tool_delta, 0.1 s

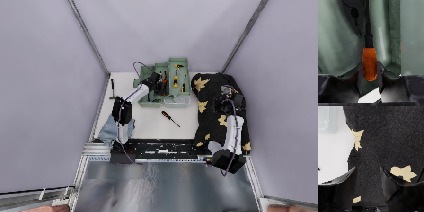R 390 773 424, -5 71 70, 100 1 7, 49. L 27 833 593, 48 76 44, 87 -45 -18, 26. Camera 982, -1 87 49, 100 2 0

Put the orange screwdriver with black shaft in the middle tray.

R500500500500500500501 L504505503500504501474
